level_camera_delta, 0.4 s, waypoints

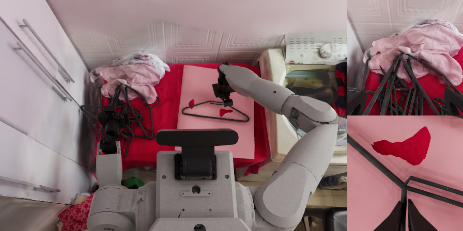R 232 1285 582, 9 98 -16, -99 7 -15, 8. L -294 1179 476, -1 39 92, 100 0 1, 89. Camera 1339, -2 94 35, 100 2 0

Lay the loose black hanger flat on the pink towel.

R500515498500500500495 L499500500500501500500
